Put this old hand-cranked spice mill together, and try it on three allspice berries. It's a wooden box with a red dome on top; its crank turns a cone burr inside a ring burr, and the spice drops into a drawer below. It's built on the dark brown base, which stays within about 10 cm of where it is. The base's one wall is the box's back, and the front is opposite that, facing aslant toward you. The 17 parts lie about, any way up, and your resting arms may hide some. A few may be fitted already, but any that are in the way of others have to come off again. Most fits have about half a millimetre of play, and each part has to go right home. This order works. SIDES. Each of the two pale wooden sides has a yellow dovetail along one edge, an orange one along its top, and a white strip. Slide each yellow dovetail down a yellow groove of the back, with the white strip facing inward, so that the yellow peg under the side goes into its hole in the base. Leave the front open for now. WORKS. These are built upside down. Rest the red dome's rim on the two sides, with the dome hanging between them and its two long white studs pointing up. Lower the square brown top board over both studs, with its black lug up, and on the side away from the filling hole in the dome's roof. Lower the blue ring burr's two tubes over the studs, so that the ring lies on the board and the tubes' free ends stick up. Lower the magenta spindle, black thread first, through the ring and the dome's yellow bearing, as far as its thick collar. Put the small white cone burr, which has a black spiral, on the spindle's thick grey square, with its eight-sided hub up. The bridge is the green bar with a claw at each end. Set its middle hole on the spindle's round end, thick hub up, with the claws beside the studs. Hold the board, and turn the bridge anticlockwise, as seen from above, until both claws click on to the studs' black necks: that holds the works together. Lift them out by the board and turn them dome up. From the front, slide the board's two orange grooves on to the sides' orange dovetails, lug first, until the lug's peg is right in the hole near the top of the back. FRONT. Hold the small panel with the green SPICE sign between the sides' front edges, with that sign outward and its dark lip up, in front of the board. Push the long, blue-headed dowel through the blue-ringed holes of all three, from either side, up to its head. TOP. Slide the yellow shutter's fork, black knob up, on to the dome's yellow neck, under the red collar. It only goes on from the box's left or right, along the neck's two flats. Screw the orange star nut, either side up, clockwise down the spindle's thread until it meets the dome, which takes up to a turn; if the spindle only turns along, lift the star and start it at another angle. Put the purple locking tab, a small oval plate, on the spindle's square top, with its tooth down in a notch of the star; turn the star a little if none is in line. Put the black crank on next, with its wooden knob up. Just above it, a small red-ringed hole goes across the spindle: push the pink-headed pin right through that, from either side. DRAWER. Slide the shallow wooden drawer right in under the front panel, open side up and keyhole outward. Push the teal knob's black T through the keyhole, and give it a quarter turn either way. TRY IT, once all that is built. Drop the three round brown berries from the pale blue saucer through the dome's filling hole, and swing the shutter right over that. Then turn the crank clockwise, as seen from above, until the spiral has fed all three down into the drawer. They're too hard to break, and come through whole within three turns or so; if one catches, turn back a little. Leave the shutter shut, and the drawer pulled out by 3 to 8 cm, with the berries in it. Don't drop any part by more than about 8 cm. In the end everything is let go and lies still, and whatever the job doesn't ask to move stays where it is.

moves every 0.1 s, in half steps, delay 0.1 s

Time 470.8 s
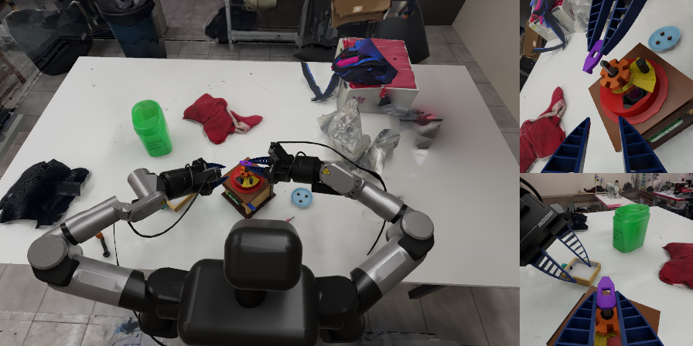C556 R492706398409527532533500594020e604687329 L473712395568549554527552419031e379675310

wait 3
R501500502500496500490
R501500502500492500490
R501500502498490501490
R500500500499490503490
